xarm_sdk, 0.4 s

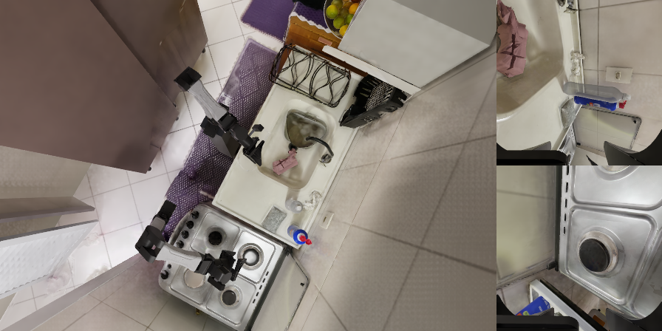R 457 -271 164, 60 8 -79, -79 -11 -61, 73. L 317 180 247, 91 -19 -37, 36 -9 93, 74. Camera 345 42 1466, -5 9 -99, 89 46 0
right.set_servo_cartesian([456.7, -271.3, 164.0, -142.6, -0.4, -82.3])
right.set_gripper_position(835)
left.set_servo_cartesian([317.3, 180.2, 247.2, 111.8, -0.6, 77.7])
left.set_gripper_position(850)

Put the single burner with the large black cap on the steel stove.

finish()
